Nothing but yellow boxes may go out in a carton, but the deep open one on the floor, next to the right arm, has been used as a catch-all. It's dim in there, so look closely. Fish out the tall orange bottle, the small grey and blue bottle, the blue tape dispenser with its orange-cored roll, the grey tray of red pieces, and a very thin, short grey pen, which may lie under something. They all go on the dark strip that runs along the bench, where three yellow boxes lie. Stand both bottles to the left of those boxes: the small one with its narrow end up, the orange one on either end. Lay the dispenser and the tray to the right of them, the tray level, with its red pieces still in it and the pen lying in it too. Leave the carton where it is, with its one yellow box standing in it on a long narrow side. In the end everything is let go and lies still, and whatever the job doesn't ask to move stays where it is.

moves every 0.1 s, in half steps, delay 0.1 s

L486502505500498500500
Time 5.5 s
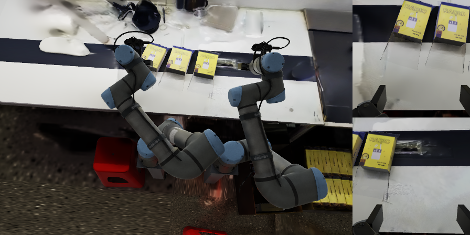C568 R592765422502588548600502493088 L453770431506589544600497493088

L445504519500490500500
L382512539500480502500
L313520549500468502500
L250534543500458504500
L193550519500450504500
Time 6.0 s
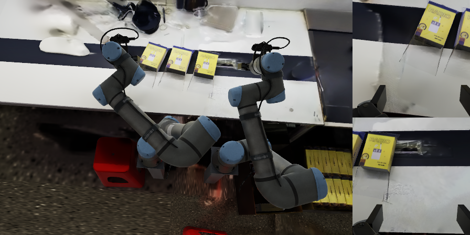C568 R592765422502588548600502493088 L430773438499589545600498507088

L288538503500466504500
L264550472500462502500
L222568435500456504500
L248564435498460502500
L251578397498460504500
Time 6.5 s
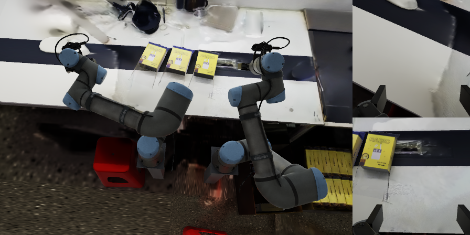C568 R592765422502588548600502493088 L369786433481589541592501540088

L230598346498452504500
L259590356500458504500
L289598326498458502500
L292614282498456504500
L318604301498460502500
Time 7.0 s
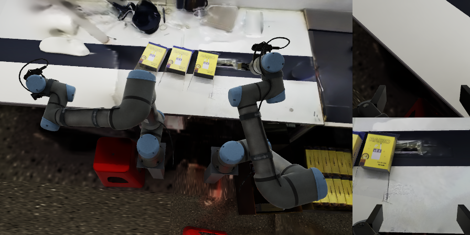C568 R592765422502588548600502493088 L318805402467589532575504566088

L355604294498464502500
L376612275498462502500
L392600298498466502500
L429590320498472502500
L446582331498474502500
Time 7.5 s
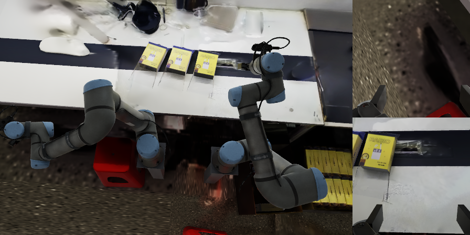C568 R592765422502588548600502493088 L286829354458588520552506585088

L444598297498470502500
L473562377500480500500
L489528447500492500500
L497508488
hold
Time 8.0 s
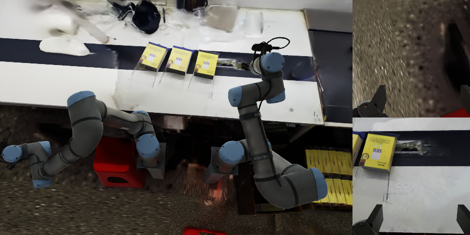C568 R592765422502588548600502493088 L279843326455588513539507592088

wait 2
R504504502
R518512505498506500500
R541528512496514500500
R567544516492522500500
R593560514490528501500
R617574509488534501500
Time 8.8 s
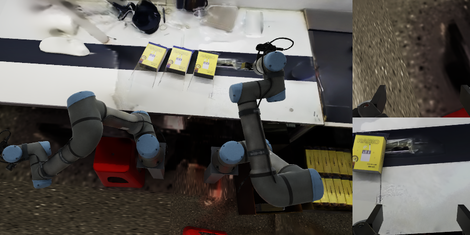C568 R600770424506589545599502483088 L278843326455588513539507592088

R638590498486540501500
R657602484486544503500
R674614461484548505500
R687624437484552507500
R691634406483554509500
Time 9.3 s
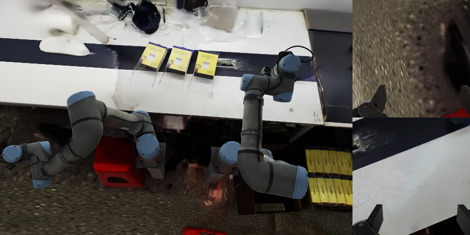C568 R634792421517594531588500452088 L278843326455588513539507592088

R689642378485556511500
R677646349485558513500
R660648322487558513500
R636648299489558515500
R609644285491556517500
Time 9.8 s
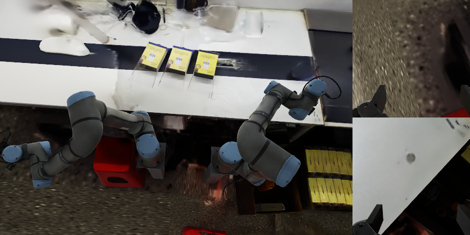C568 R674824389518598512558499419088 L278843326455588513539507592088

R581640279493554516500
R553632282493552516500
R526622292495548514500
R504610305497544514500
R486596327499540514500
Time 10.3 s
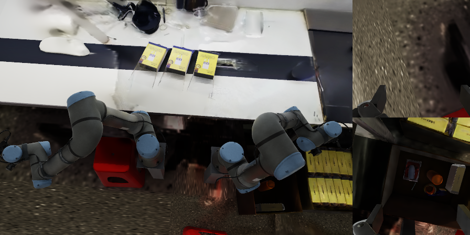C568 R689854341508600501521499402088 L278843326455588513539507592088

R477582353501534512500
R473566383501528510500
R475550415500520506500
R483530449500512504500
R493514478
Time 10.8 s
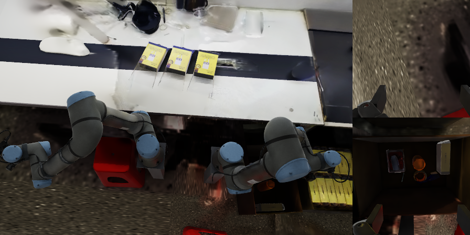C568 R684869312500600500497500400088 L278843326455588513539507592088

R498504494
hold
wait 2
R502510504500496502500
R507538512496486506500
R511578523495472512500
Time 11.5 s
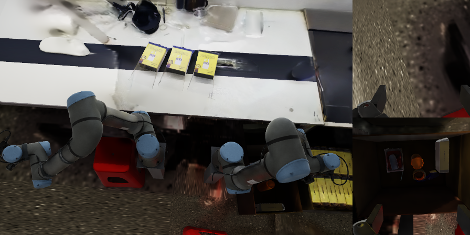C568 R683872311499600500498500400088 L278843326455588513539507592088

R512620535491458519500
R507654544492448527500
R495680546490440531500
R477698543490434533500
R458706539492432533500
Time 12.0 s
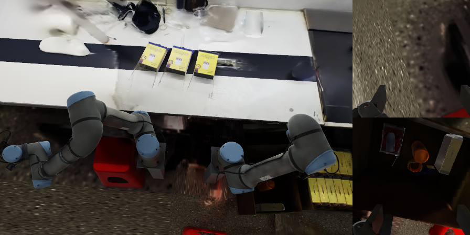C568 R684902319483598490534497406088 L278843326455588513539507592088

R442702530492434535500
R433684518494442532500
R432658508494450528500
R442620502497462522500
R460576498499474514500
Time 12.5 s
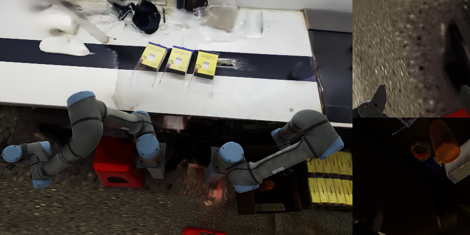C568 R671944324468591474572506431088 L278843326455588513539507592088

R482534499500488506500
R496510500
hold
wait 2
R512516495498496500500
R535560486494482498500
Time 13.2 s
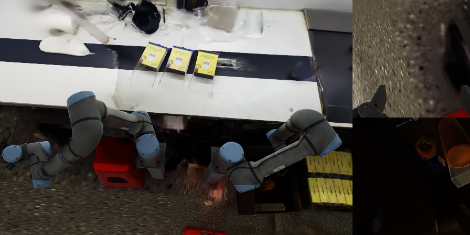C568 R667951324466589471577509437088 L278843326455588513539507592088

R562614472488464497500
R574658459482452495500
R569668452480448497500
R551650455482454499500
R530602466486468501500
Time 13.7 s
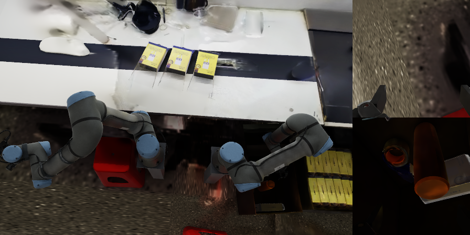C568 R680979316480586453593501462088 L278843326455588513539507592088

R511548483494486500500
R504512496
hold
hold
hold
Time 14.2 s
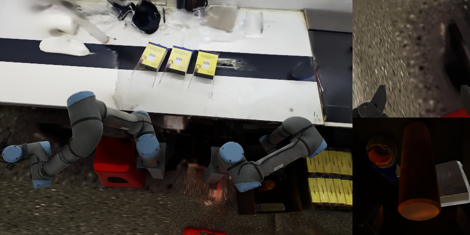C568 R683988313484584448596500472088 L278843326455588513539507592088

R500508494
R499518490
R499524486
R497524486
R497520488
R497518490
R497516490
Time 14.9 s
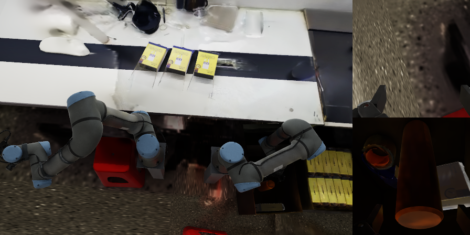C568 R683993311484584448596500472088 L278843326455588513539507592088

R497516490
R497514490
R498512492
R498510492
R498510494
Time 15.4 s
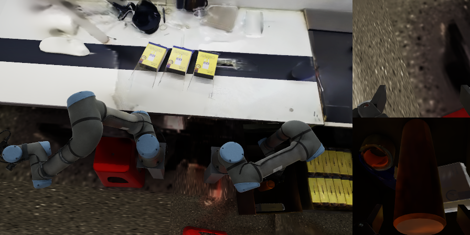C568 R682995309484584448596500472088 L278843326455588513539507592088

R498510494
R498510494
R500508494
R500506494
R500506496
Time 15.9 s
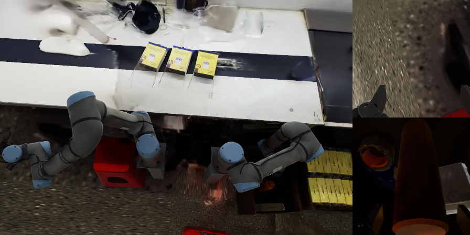C568 R682997308484584448596500472088 L278843326455588513539507592088

R498506496
R498506496
R498506494
R500506496
R500506496
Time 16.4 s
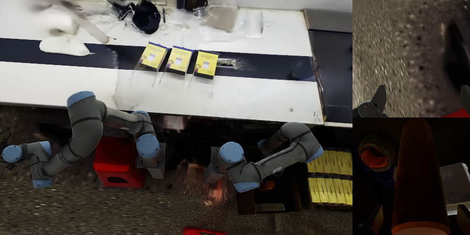C568 R682998307484584448596500472088 L278843326455588513539507592088

R500506496
R498506494
R498506496
R498506496
R500504498
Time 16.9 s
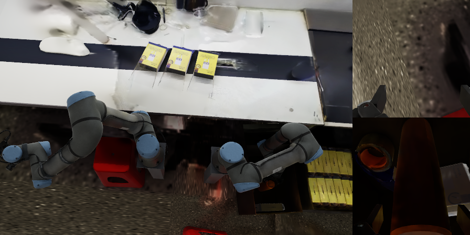C568 R681999306484584448596500472088 L278843326455588513539507592088

R500502498498500500460
R500500498498500500460
R500500500498500500460
R500500500500500500460
R500500500500500500460
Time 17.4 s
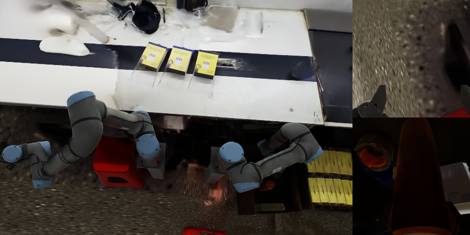C568 R681999306484583447596500472064 L278843326455588513539507592088

R498500500500500500460
R500500500500500500460
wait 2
R500468500
R500434500
R500392500
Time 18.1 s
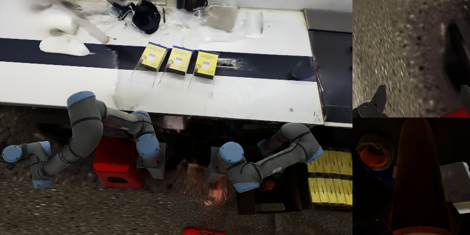C568 R681999306484583447596500472064 L278843326455588513539507592088

R500376502502498498490
R496366500506492500490
R494368502508488500490
R494368504508484502490
R492368508506484502490
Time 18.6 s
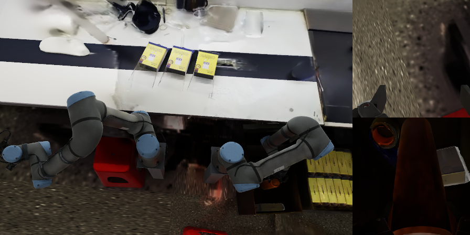C568 R680970306487585449597501477064 L278843326455588513539507592088

R493368514504482504490
R491368519504480502490
R491370523504480502490
R489370523504478502490
R494370526504478502490
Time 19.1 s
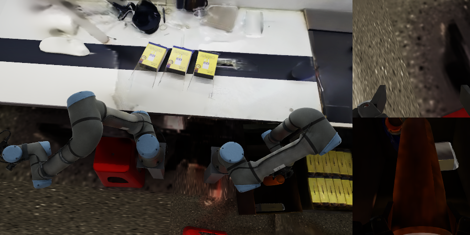C568 R677943309492587451599504490064 L278843326455588513539507592088

R490370527502476504490
R490372529502476502490
R488372529502476502490
R488372529504476500490
R490370531504474502490
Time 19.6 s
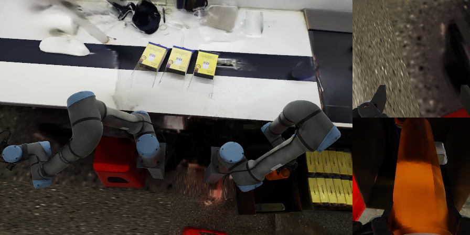C568 R675912315499588452599506510064 L278843326455588513539507592088

R488372531504474500490
R488372531502474500490
R484372529502474498490
R486372531502472500490
R484372531504472498490
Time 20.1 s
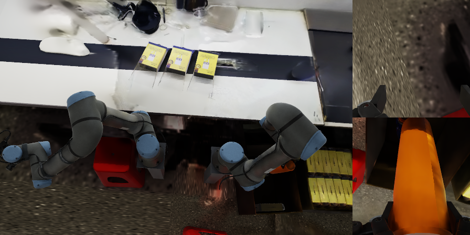C568 R671883322508589455595506530064 L278843326455588513539507592088

R486372531502472498490
R482374529502472496490
R484374529502470496490
R484372531504470494490
R484370531504472494490
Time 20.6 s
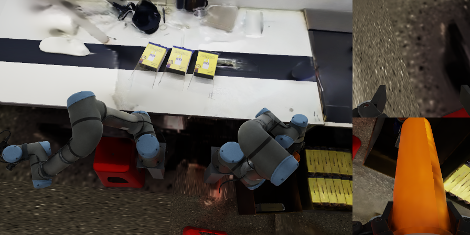C568 R667855329520589460586504551064 L278843326455588513539507592088

R482370531502472494490
R482372531502472494490
R480372529502470494490
R480372529504470494490
R478370529504470492490
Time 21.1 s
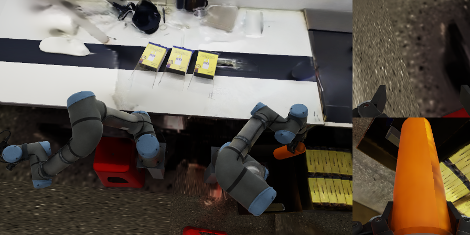C568 R663826335531589467573500569064 L278843326455588513539507592088

R478372529504470492490
R476370528502470492490
R476372528502470494490
R476370528504470492490
R476372528504470492490
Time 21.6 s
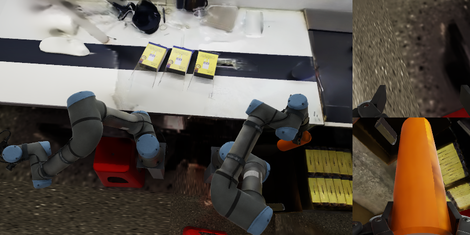C568 R657798342543588478554495584064 L278843326455588513539507592088

R475372526504470492490
R473372526504470492490
R477384521504474494490
R479396519504476494490
R489440511502486496490
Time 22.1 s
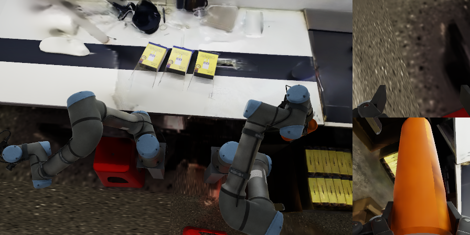C568 R652770347551586490534490594064 L278843326455588513539507592088

R494472504500494498490
hold
hold
hold
hold
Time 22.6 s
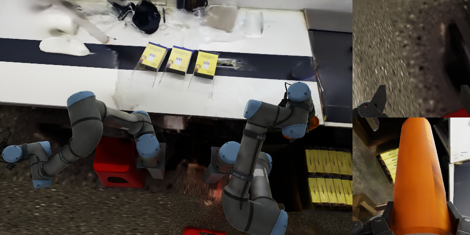C568 R650765348552585493530490595064 L278843326455588513539507592088

R501496510502498500490
R502488534500492500490
R500476572500482502490
R497464614498472502490
R487454655498464504490
R476448694496456504490
R456446729496448504490
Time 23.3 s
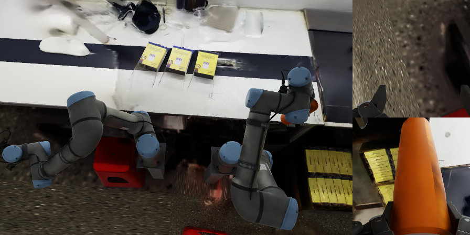C568 R650759366552586500515491598064 L278843326455588513539507592088

R432448761496440504490
R399454787496434504490
R425474689498456504490
R400482698498452502490
R362488729496444502490
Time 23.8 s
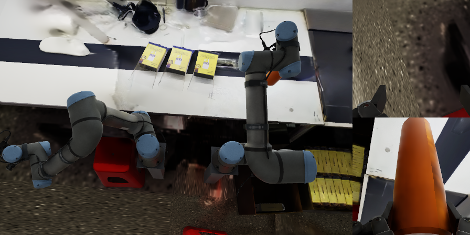C568 R634748423544588520471493595064 L278843326455588513539507592088

R370490710498450500490
R344504704496448500490
R295516717498440500490
R312512698498446502490
R288530677500446500490
